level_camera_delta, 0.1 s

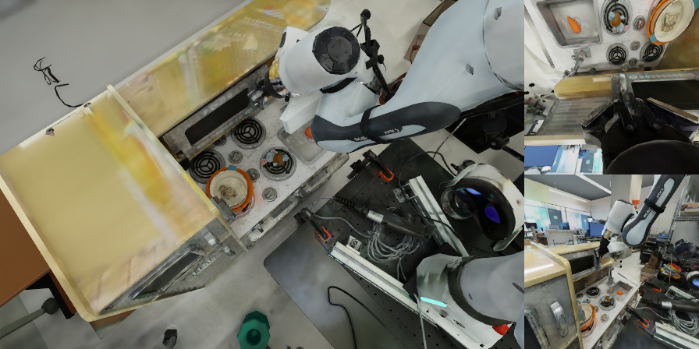R 1 622 444, -31 86 40, -79 0 -62, 19. Camera 973, 0 95 33, 100 0 0

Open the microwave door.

R531499450496517498481
